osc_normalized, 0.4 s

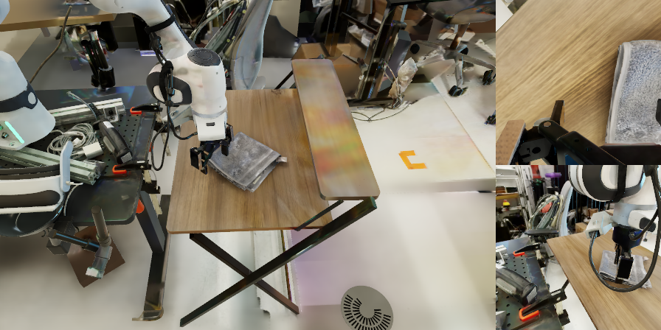R 552 -95 58, -2 0 -100, 61 79 -1, 87. Camera 653 -761 782, -1 67 -74, 100 0 -1

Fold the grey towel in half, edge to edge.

[0.011, -0.007, -0.033, 0.001, -0.010, -0.015, -1.00]
